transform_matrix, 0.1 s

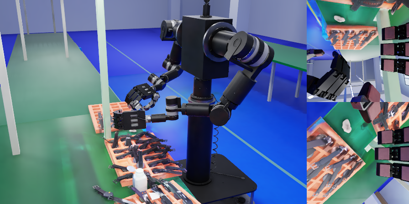R 373 -206 175, 22 74 -64, 98 -18 14, 41, tips -25 92 160, -27 131 159, -37 154 137, -34 174 112. L 492 -59 240, 36 -68 65, -58 39 72, 56, tips -23 -98 158, -25 -153 167, -30 -177 144, -30 -194 115. Camera 940 1680 945, -32 -88 -34, -94 34 0
right matrix: 0.013 0.975 0.221 0.373 0.654 -0.176 0.736 -0.206 0.756 0.136 -0.640 0.175; gripper: 0.041; thumb: -0.025 0.092 0.160; index: -0.027 0.131 0.159; middle: -0.037 0.154 0.137; ring: -0.034 0.174 0.112
left matrix: 0.736 -0.576 0.356 0.492 0.629 0.385 -0.675 -0.059 0.252 0.721 0.646 0.240; gripper: 0.056; thumb: -0.023 -0.098 0.158; index: -0.025 -0.153 0.167; middle: -0.030 -0.177 0.144; ring: -0.030 -0.194 0.115

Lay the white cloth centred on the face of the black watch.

right matrix: 0.013 0.975 0.221 0.373 0.654 -0.175 0.736 -0.207 0.757 0.134 -0.640 0.175; gripper: 0.040; index: -0.028 0.131 0.159; middle: -0.036 0.155 0.138
left matrix: 0.736 -0.561 0.379 0.483 0.649 0.427 -0.629 -0.064 0.191 0.709 0.679 0.243; gripper: 0.055; index: -0.024 -0.154 0.167
